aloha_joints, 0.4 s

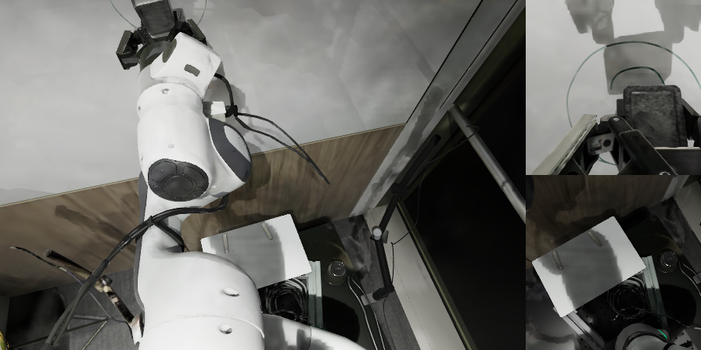R joints -32 -39 35 -145 -9 197 27, 562 104 681, 100 -3 -8, 3 100 -2, 51. Camera 15 69 1047, 48 -13 -87, -27 -96 0
[-0.558, -0.676, 0.615, -2.528, -0.155, 3.440, 0.476, 0.59]

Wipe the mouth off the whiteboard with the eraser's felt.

[-0.609, -0.633, 0.659, -2.482, -0.142, 3.465, 0.483, 0.14]
